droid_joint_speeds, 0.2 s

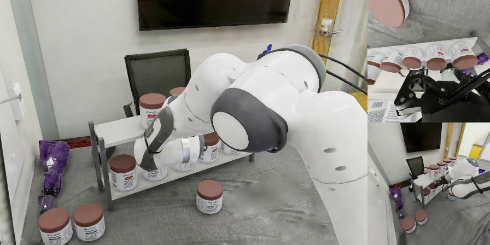R joints 55 32 -33 -119 30 179 -3, 683 232 204, 59 4 -80, -6 100 0, 88. Camera -259 433 843, 84 -26 -48, -29 -96 0

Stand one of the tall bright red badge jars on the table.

[-0.05, 0.00, 0.06, 0.01, 0.00, 0.02, -0.01, 0.00]
